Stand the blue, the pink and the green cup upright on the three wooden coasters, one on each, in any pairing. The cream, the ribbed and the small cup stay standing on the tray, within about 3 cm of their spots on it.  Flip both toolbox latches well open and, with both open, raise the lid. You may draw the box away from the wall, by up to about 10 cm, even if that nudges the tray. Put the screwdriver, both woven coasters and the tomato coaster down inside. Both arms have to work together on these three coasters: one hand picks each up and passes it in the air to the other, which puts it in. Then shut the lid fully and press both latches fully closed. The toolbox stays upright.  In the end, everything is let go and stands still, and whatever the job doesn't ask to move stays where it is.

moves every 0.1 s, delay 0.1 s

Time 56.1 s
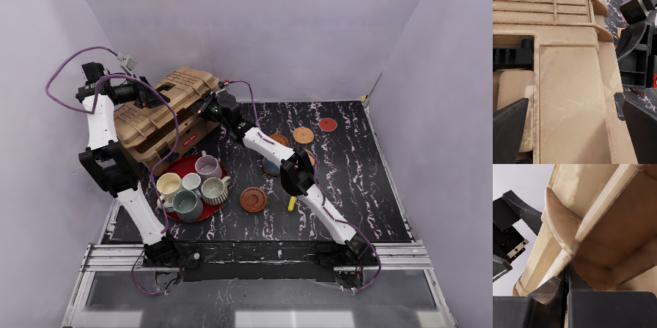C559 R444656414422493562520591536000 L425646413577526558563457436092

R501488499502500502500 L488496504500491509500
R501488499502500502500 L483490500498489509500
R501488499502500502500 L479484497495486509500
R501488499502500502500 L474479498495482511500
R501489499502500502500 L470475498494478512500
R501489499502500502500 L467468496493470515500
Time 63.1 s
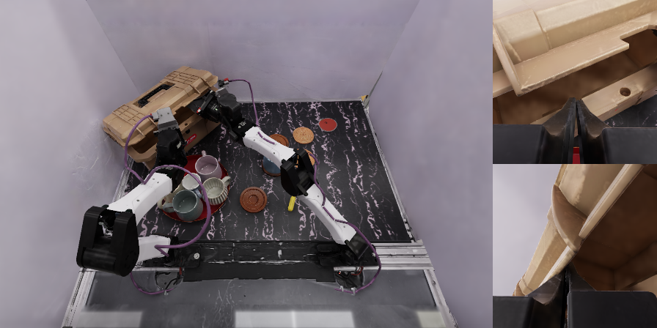C559 R444653414421491561518591538000 L428662390463511592593500538000

L492473509
L494471506
L492472505
L489465505500500501500
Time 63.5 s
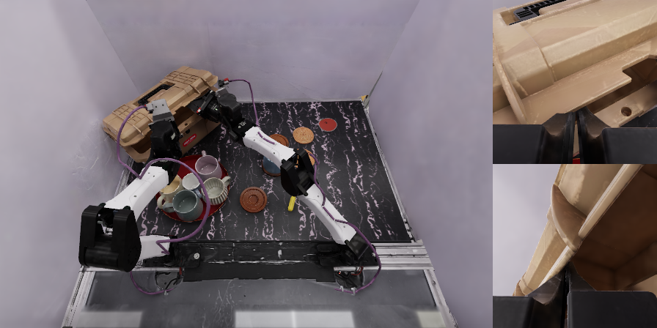C559 R444653414421491561518591538000 L428658393466515593594501535000

L483450510503500500500
L478439514505499500500
R503494496502500501500 L472432519506499500500
R507488493503500503500 L469433522506499501500
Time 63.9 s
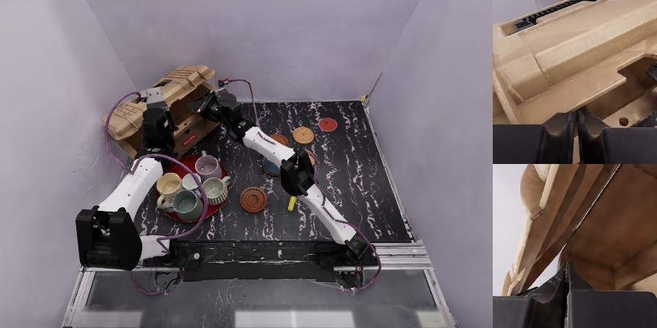C559 R444653414421491561518591538000 L424646396467516593594501534000

R512486489504500503500 L466439525505500501500
R516481487505500504500 L464444527504500501500
R521480483504500504500 L462450529504500501500
R526482480504500503500 L460455530503500501500
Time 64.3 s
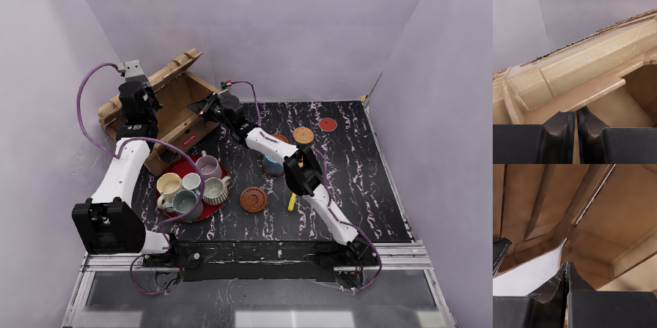C559 R448652410421491561518591538000 L413630405466514593594499535000

R533487476502501499500 L460462530503500501500
R538491475501502497500 L459466530503500502500
R544494473499504491500 L464472525504499502500
R547496472498505486500 L469476520505498502500
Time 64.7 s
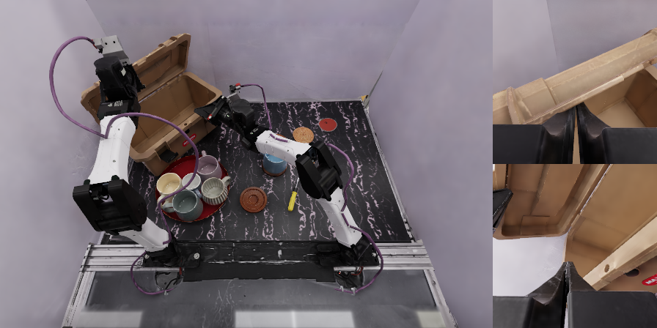C559 R459649400421495561521591535000 L401621416465512593593498535000

R547500476498505483514 L480482510504498502500
R547506482497505481506 L488486503503499502500
R546522497496505480508 L493488499503499502500
R545540509494504478500 L494488498503499502500
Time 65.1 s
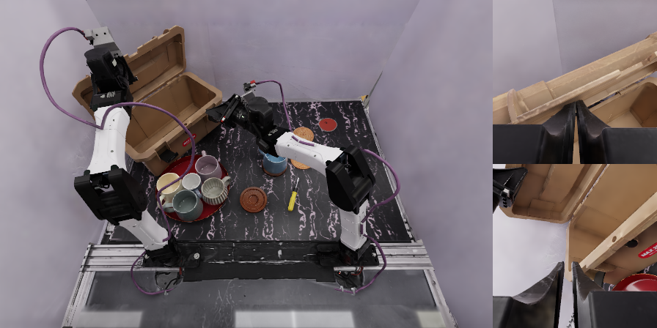C559 R473639390423501563530588536005 L398619419464512593593498536000

R553558521492504474510 L494488498503499502500
R561568526490503471508 L494489498503499502500
R570569528490504470515 L494489498503499502500
R575563527490503471510 L495489499504498501500
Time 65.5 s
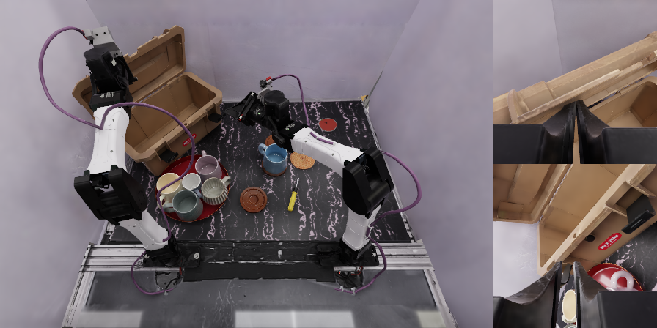C559 R491649398429519568549582529016 L398619419465512593594499535000

R576559525491503471516 L496489499504498501500
R575557523491502472509 L497490499503499501500
R575556523491502472515 L497491499503499501500
R574553523491502472509 L498492499503499501500
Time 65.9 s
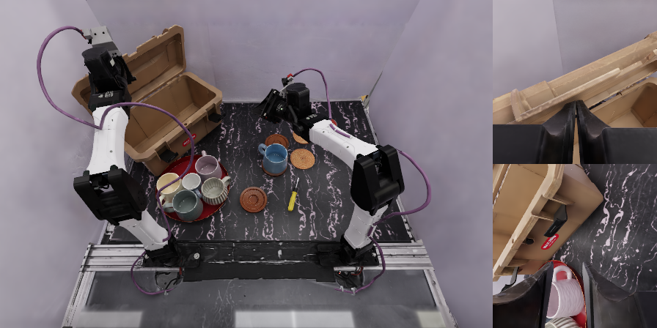C559 R515661408441538571569570519033 L397618418465511593593499536000

R574549526491502473515 L499495500
R574550529491502473510 L500498500
R574558530489502473516
R576567528487503472510 L501502499
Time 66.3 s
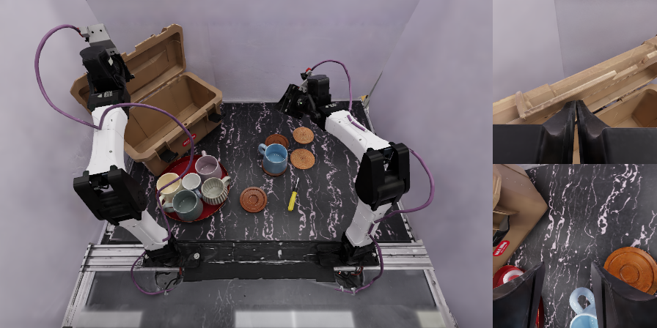C559 R538665417455550574583555514050 L396616419464507593593499536000

R578569527486503472515 L501504499
R579565526486504472509 L501504499
R581562527487504472515 L501504499
R582561526487505472510 L501504499
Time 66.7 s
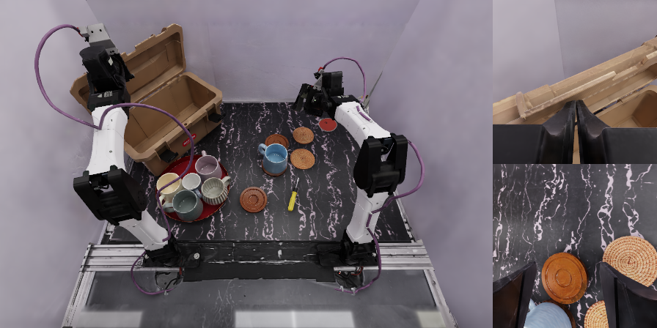C559 R560676426471562573593536506067 L396616419464507593593499536000

R582561525486505473516 L501504499
R582562524485505473509 L501504499
R575558523487505476513 L501504499
R569554522488505478507 L501504499
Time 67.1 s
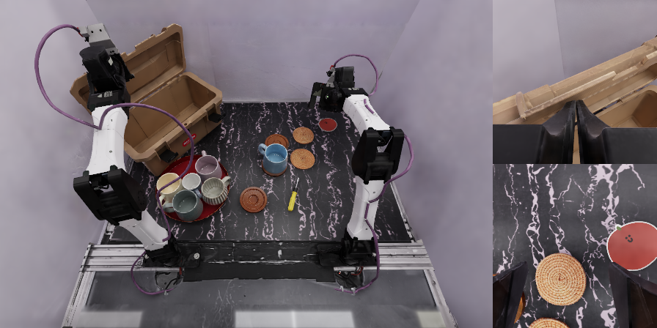C559 R583685437491570571599515498083 L396616419464507593593499536000

R553553515489504483508 L501504499
R540552512491502487500 L501504499
R525555504490501492500 L501504499
R515557500490500495500 L501504499
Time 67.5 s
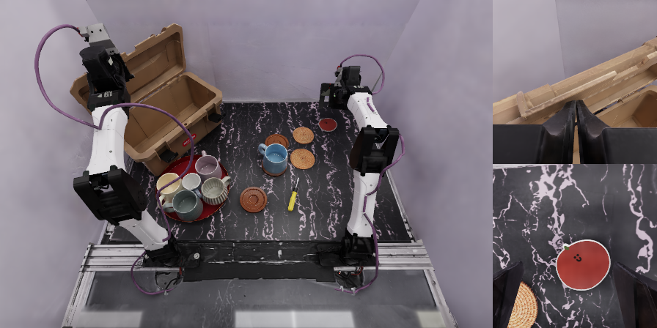C559 R596693443502572569600504494091 L396616419464507593593499536000

R510547500492500497500 L501504499
R508538499493500497500 L501503500
R507530499494501497500 L502502500
R507529499495501497500 L503500500
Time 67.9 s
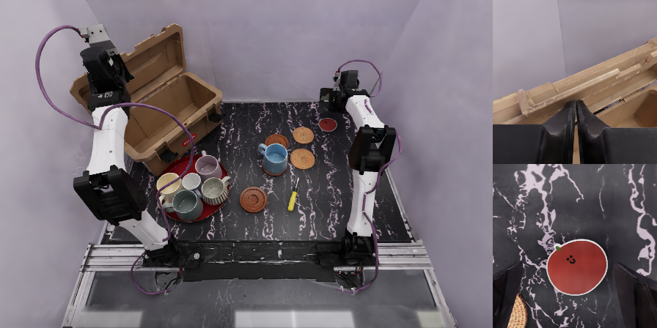C559 R596697443502574567600503494091 L396616418463508592593499537000

R507529499495501497500 L503501500
R507529499495501498500 L502501500
R506528499495500498500
R505523498495500499500
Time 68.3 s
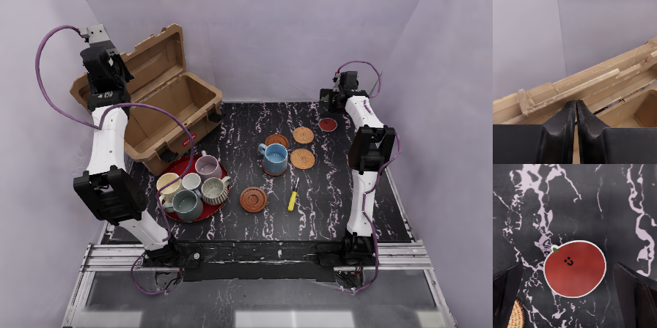C559 R597702443503575566600501494091 L396616418463508592593499537000

R504511499 L502501501
R502498501
R501490501
R499492499
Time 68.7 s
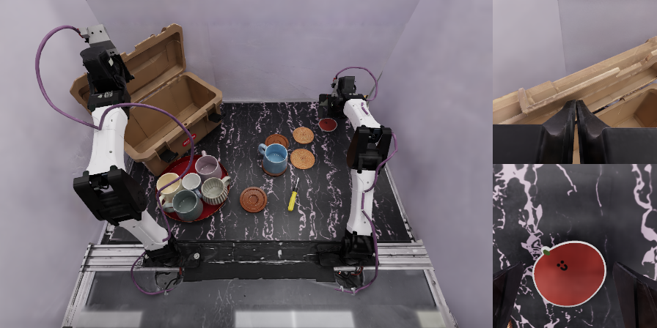C559 R598705443504576564600500493091 L396617418463508592593499537000

R499497497
R499499496
R499498497
R499497498
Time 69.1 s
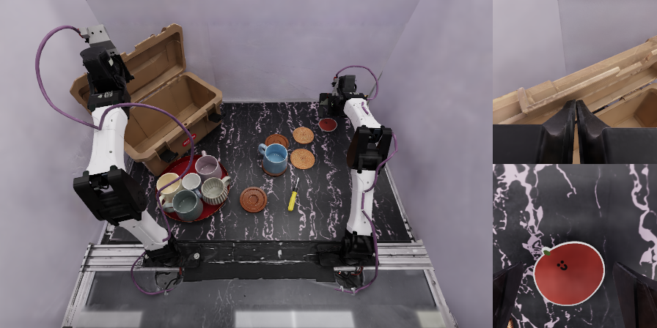C559 R598705443504577564600500493091 L396617418463509592593499537000

R499497499
R499497500
R499497500
R500504504502500500500 L505498493500499500506
R500512508 L511497487500498500500
R501517508 L526502474498498499514
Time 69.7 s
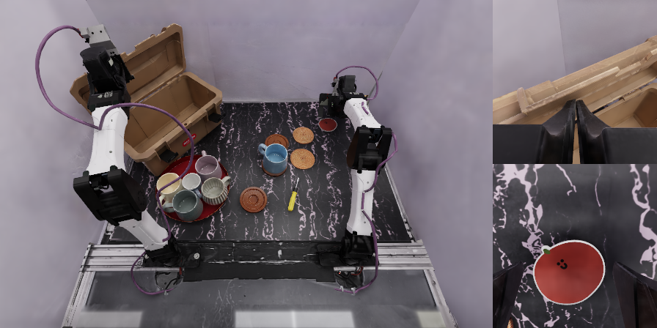C559 R598706443504577563600500493091 L396617418463509593593499537000

R500522508 L540507463495498499506
R500528505 L554520459490500499506
R500536501498500500500 L558531459486502499500
R500534500 L558544461483502499505
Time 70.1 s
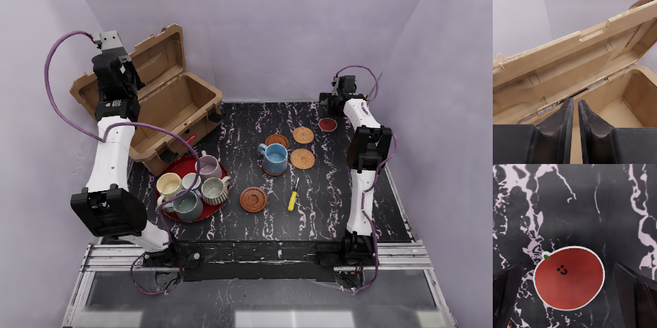C559 R598707444504576565600500493091 L413617406468513594595501532005

R500527501 L557556463479502498500
R500522500500500500500 L558560463478502498507
R500519497502500500500 L558558463478502499505
R499520489500500500500 L557555461479501499507
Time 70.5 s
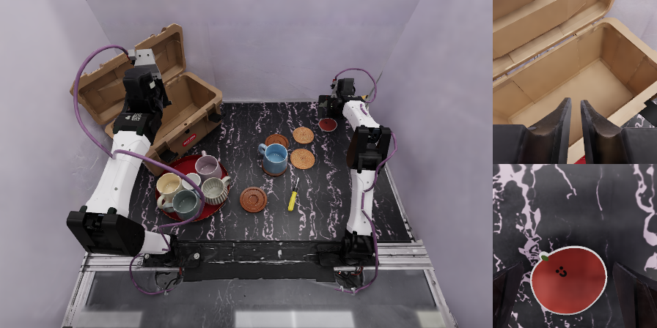C559 R598712443504577564600500493091 L435630396477530593597505522012

R499511486500500500500 L556553460480501499500
R499504490 L556553460480501500507
R500504494 L556554460480501500505
R500504497500501501495 L557553460480501500508
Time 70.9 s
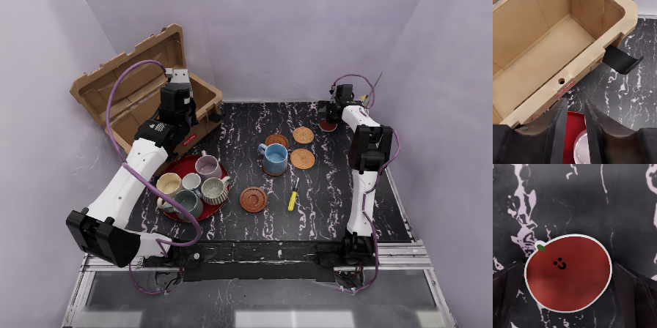C559 R598713440504577564600500494091 L457642384488545588599506511019

R500504498500501501495 L557554462480501501505
R500504498500501501495 L558558464479501502507
R500504498499501501492 L558557465479502503500
R500504498499500500495 L559551465480502503507
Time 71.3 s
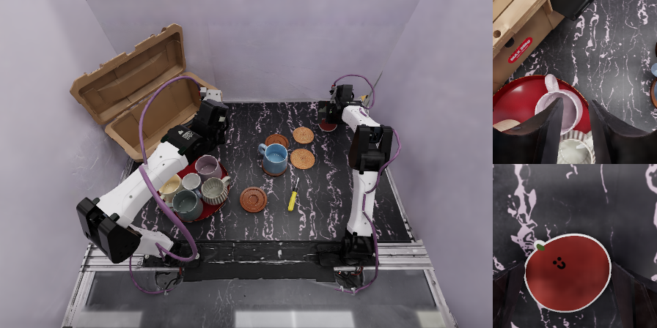C559 R598713440504576564600500494087 L478657372496562578600506500027

R500504498499500500495 L561543466482503501505
R500503498499500500506 L562540466483503501507
R500504498 L564542464482504501500
R500503498 L565544462481505501507
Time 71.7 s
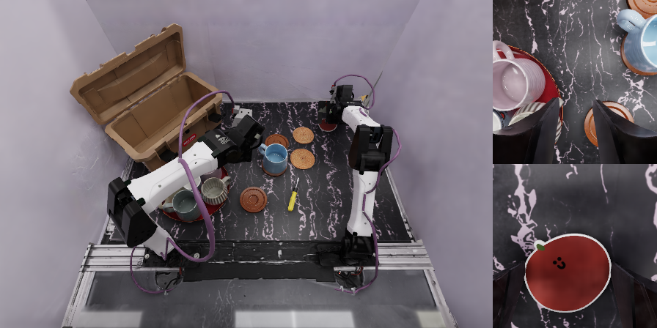C559 R598713440504576565600500494087 L499668362502574567599506490035

R500503498 L565545461481506502505
R500504498 L564546460481506502507
R500503498 L563545460481506503500
R500503498 L561545461481506503507
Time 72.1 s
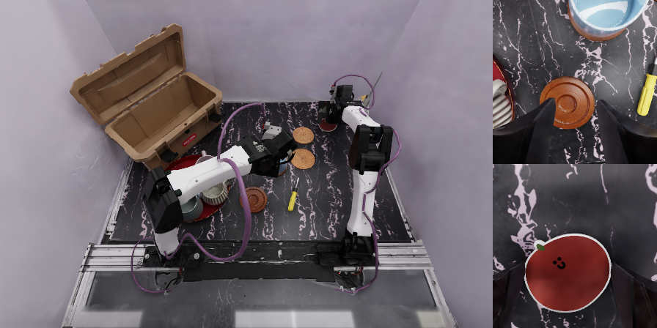C559 R598713440504576565600500494087 L521680351508585552598503479043

R500503498 L559544462481506503500
R500503498 L551539467484506503505
R500503498 L545534472487505503500
R500503498 L532531480491503503500
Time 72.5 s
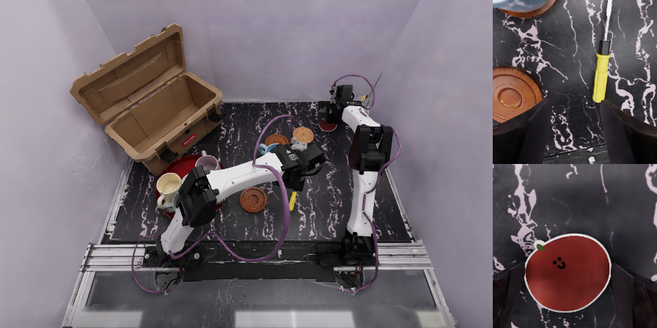C559 R598713440504576565600500494087 L540691342513592538596498471048

R500503498 L523530486494502502500
R500503498 L508532490496500504500
R500503498 L501533493497500505500
R500503498 L499527496499499505500
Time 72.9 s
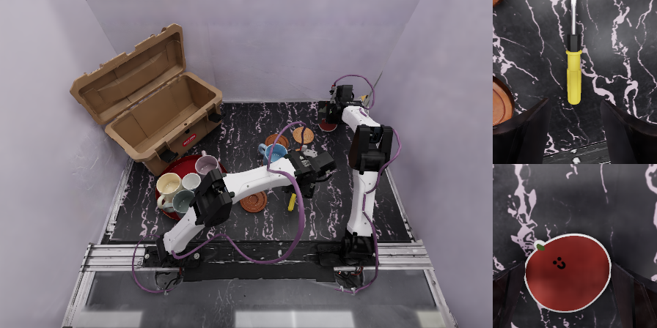C559 R598713440504576565600500494087 L546696339515593534595496469048

R500503498 L497525496499499505500
R500503498 L496523496499499505500
R500503498 L496521496499499505500
R500503498 L496519496499499505500
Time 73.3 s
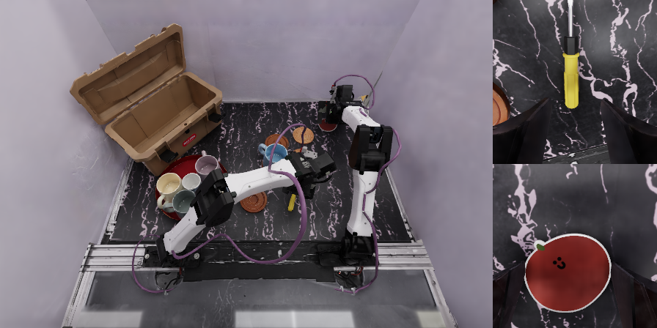C559 R598713440504576565600500494087 L546698339515593533595496469048

R500503498 L496518496499499505500
R500503498 L496517497499500505500
R500502499 L496513498500500504500
R500503498 L496506500
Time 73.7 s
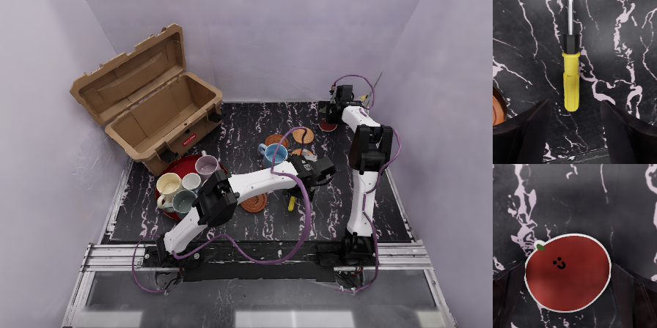C559 R598713440504576565600500494087 L546703338511594532595499469048

R500502499 L498499502
R500503498 L499496503
R500502499 L500495503
R500502499 L500495503
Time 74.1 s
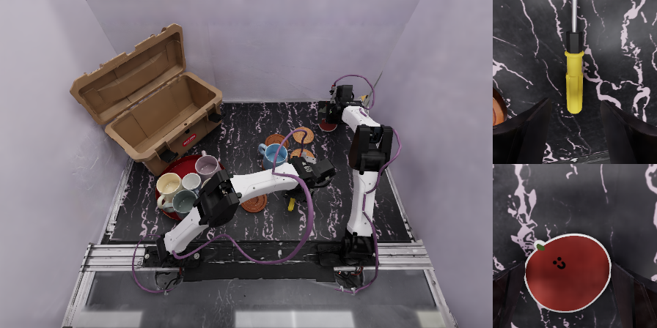C559 R598713440504576565600500494087 L545704338510594532595500469048

R500502499 L501496502
R500502499 L501496502
R500502499 L501496501
R500502499 L501496501
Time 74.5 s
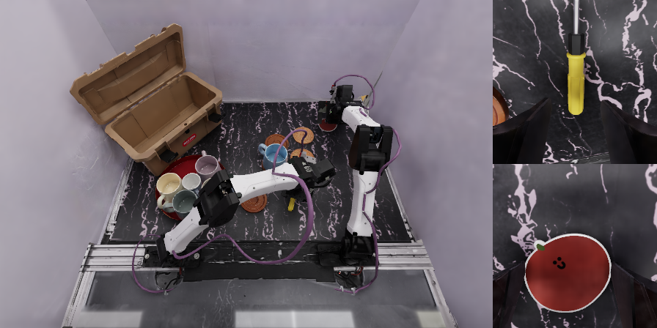C559 R598713440504576565600500494087 L545704338510594532595501469048

R500502499 L501496500
R500502499 L501496500
L501496500
L501496500
L501496500
L501496500
L501497500
L501497500
L501497500
L503504500501501498495
L505511499501501496495
L503519498501501497495
L500525497
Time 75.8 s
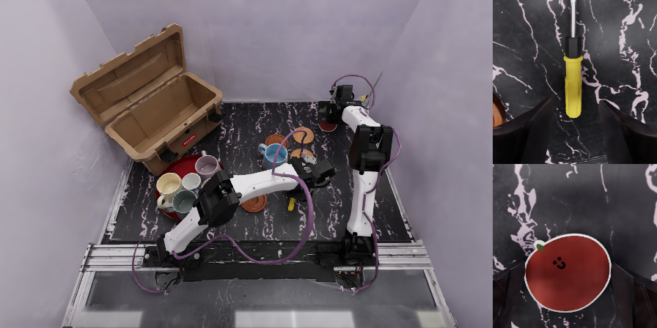C559 R598713440504576564600500494087 L546706338511594533595499469044

L499525497500501500500
L497525497499501501500
L497518498
L497513498
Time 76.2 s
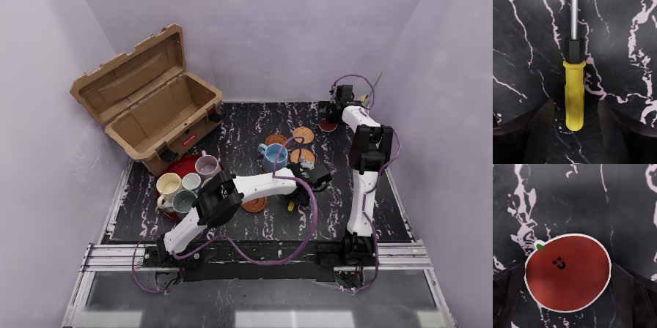C559 R598713439504576564600500494087 L545711338512594533595499469043

L497510498499501502492
L497509498499501502492
L496509498499501502484
L496509497499501502487
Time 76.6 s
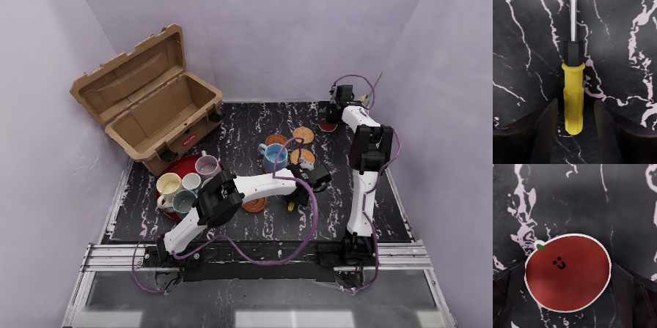C559 R598713439504576564600500494087 L546711338512593534595499469033

L496509497499501502490
L497507498
L499504498
L500503499
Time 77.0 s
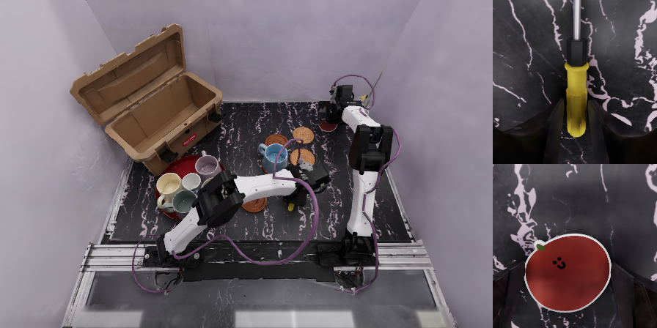C559 R598713439504576564600500494087 L545713338511594533595499469023

L500503499
L499503499499500501492
L499503499499500501492
L499503499499500501487
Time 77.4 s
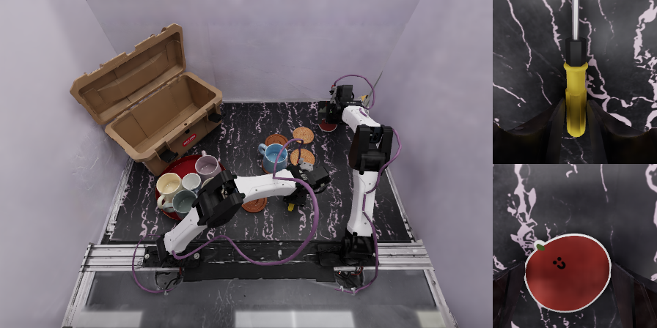C559 R598713439504577564600500494087 L545713337511594533595499469018

L499503499499500501489
L499503499499500501493
L499503499499500501493
L499502499499500501493
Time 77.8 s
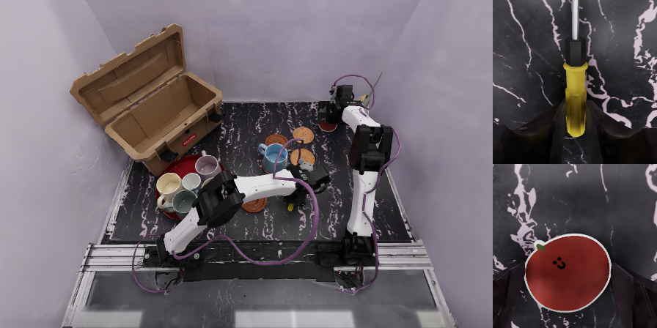C559 R598713439504577564600500494087 L545713337511594533595499469018

L500502499
L499502500
L500502500
L500502499
L500502499
L499502499
